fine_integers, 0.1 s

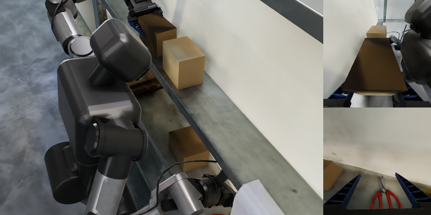R 341 -316 129, 79 20 -58, 25 -97 1, 101. L 272 214 471, 10 -92 -38, -99 -11 -2, 75. Camera -175 -914 1163, 29 69 -66, 92 -39 0
34106,-31583,12885,-26701,-3498,-13859,10100,27207,21374,47089,15760,-14349,10784,7498

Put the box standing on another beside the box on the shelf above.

34106,-31583,12885,-26701,-3498,-13859,10100,28094,18672,47030,15109,-14832,10225,7004
